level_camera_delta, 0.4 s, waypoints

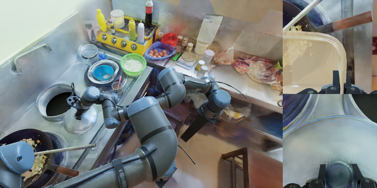R -427 865 400, -57 82 -3, -2 2 100, 31. L -450 611 21, -14 99 8, 85 16 -51, 5. Camera 1048, 1 84 55, 100 -1 0

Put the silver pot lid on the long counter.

R601361549492525493469 L500500500500500500495
